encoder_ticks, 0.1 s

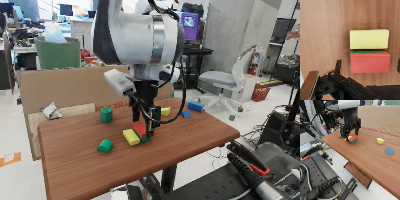R joints 36 39 -26 -122 37 153 72, 549 62 28, 0 0 -100, 100 -1 0, 84. Camera 121 301 339, 78 -47 -40, -49 -87 8
2453,2491,1750,661,2466,3793,2866,84

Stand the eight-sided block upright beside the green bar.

2473,2467,1726,657,2444,3770,2885,84
